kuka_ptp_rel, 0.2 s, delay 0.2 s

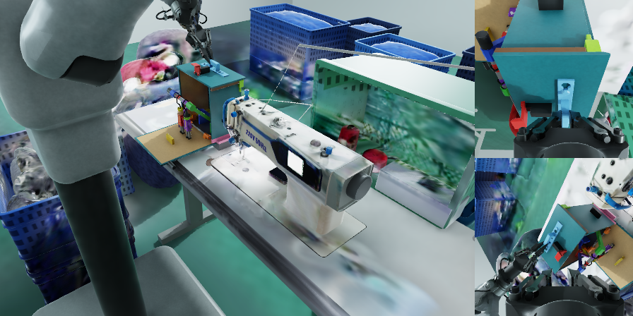R joints 91 53 -97 132 -118 24 16, 369 71 451, 44 58 -69, -59 -39 -71, 25. L joints -52 -40 114 -67 108 18 -69, 534 256 273, 0 -71 -70, 100 0 0, 13. Camera -124 -763 711, 50 65 -58, 80 -61 0

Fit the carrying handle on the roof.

R: GRIP(25.7)
L: PTP_REL {A1 -0.11, A2 0.05, A3 0.15, A4 -0.15, A5 -0.01, A6 -0.08, A7 0.11}
L: GRIP(27.9)
